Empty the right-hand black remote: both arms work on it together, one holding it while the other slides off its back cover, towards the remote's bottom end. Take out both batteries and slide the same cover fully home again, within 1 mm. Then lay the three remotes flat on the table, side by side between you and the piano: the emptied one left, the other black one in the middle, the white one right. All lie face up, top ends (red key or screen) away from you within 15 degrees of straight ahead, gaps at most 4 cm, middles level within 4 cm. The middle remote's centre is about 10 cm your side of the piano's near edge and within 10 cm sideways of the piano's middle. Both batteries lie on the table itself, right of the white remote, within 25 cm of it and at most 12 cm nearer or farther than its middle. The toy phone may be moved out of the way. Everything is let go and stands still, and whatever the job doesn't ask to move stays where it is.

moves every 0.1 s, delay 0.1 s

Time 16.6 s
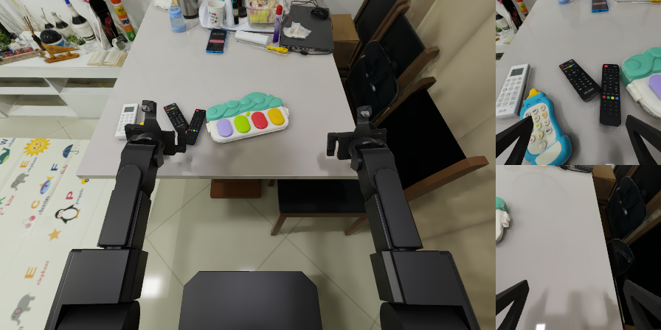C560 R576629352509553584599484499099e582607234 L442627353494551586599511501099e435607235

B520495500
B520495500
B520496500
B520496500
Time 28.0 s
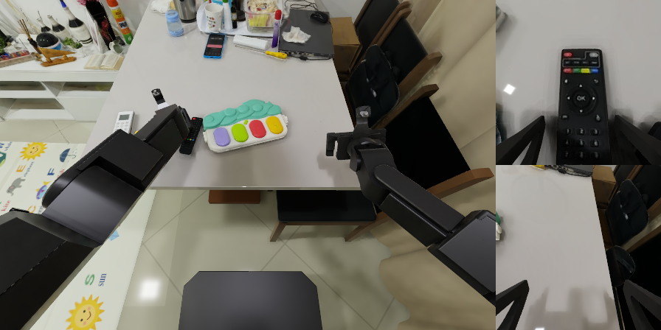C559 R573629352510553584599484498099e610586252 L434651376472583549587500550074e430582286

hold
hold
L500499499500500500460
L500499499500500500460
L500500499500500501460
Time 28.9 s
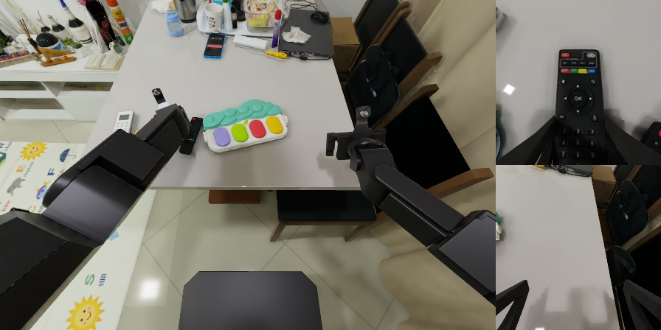C559 R573629352510553584599484498099e610586252 L435651376472583549587500550048e430582286

L502474497500501500490
L510464497503505500490
L507463491502505502490
L519473480502507502490
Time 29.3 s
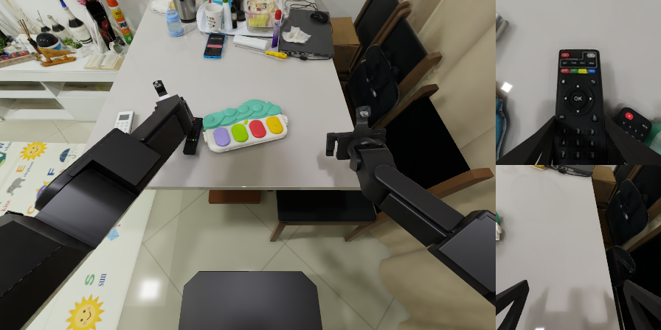C559 R573629352510553584599484498099e610586252 L440642374475584548587498549048e428583284

L533479474503510501490
L547490464501513500490
L550495460501514501490
L549497459501514500490
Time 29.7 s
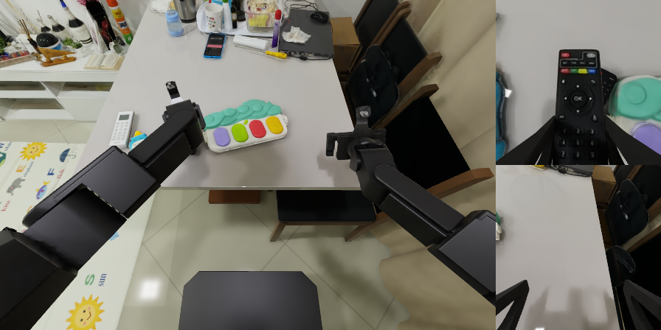C559 R573629352510553584599484498099e610586252 L454636363480583552593499537048e424587279

L550497459501514500490
L549497459501513500490
L553498458500514500490
L553500458500513500490
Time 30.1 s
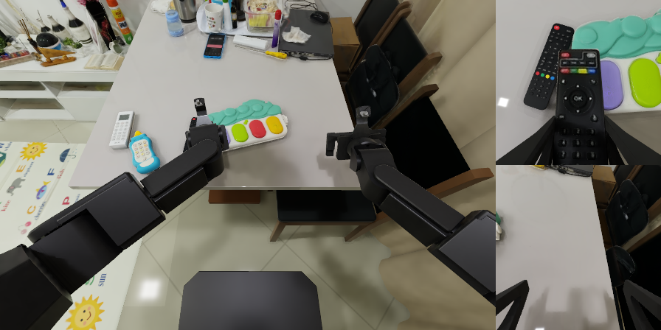C559 R573629352510553584599484498099e610586252 L473635347488583555598500521048e426591273

L558501458500513498490
L551509463500512498490
L541515468500510499490
L524523478499506500490
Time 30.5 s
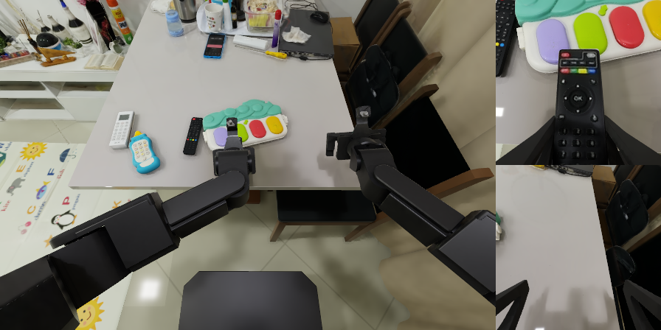C559 R573629352510553584599484498099e610586252 L492637333498583556600499505048e432595270

L515527485499504500490
L503528491
L498526493498499502490
L496519497
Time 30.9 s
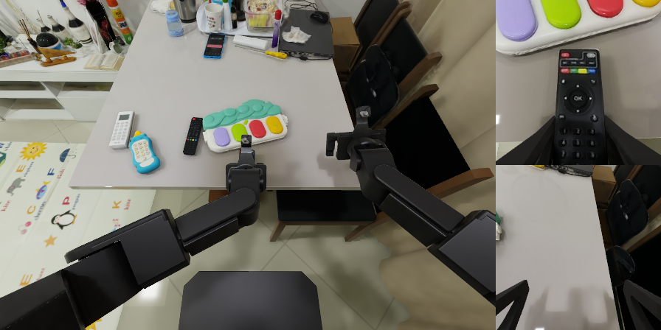C559 R573629352510553584599484498099e610586252 L499646328502582558600499499048e436599265

L498515498
L498510497
L498506497
L499503497
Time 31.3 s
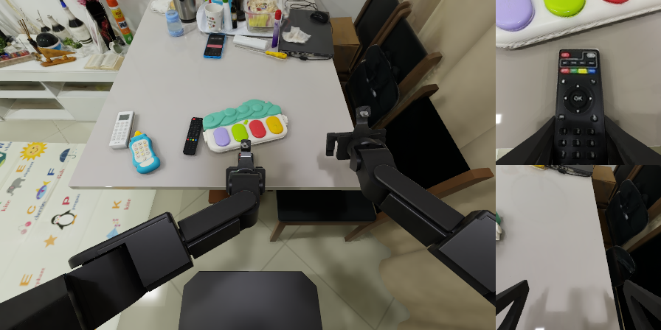C559 R573629352510553584599484498099e610586252 L498650328500582558600500499048e438600264

L500502497
L500502497
L500502498
L499502498
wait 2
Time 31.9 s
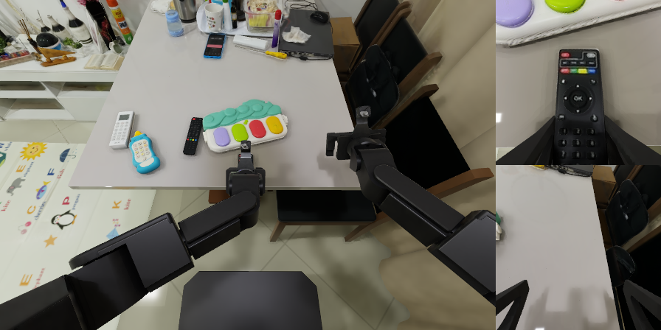C559 R573629352510553584599484498099e610586252 L498651328500582557600500500048e438600263

hold
hold
hold
L500499500499500500517
L500499500499500500517
